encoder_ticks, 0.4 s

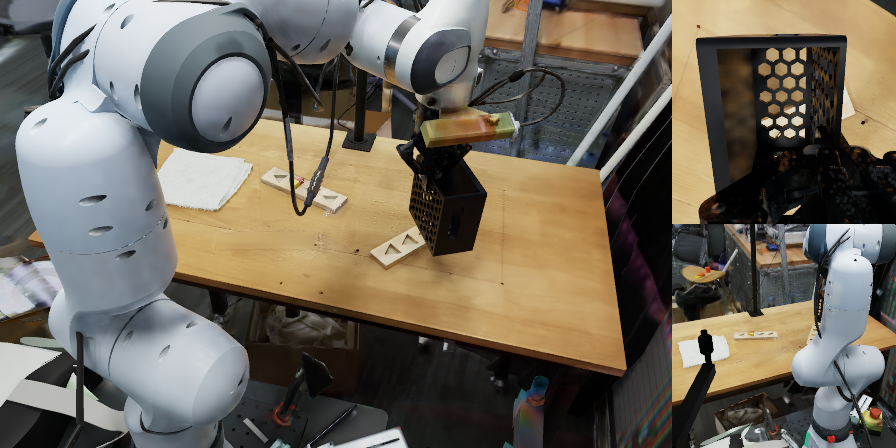R joints -12 0 -14 -118 1 119 -58, 494 -240 213, 0 2 -100, -50 87 1, 5. Camera -300 -320 805, 71 23 -66, 30 -95 1
1908,2050,1888,703,2063,3401,1394,5

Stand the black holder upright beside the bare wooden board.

1871,2183,1880,856,2094,3374,1090,0
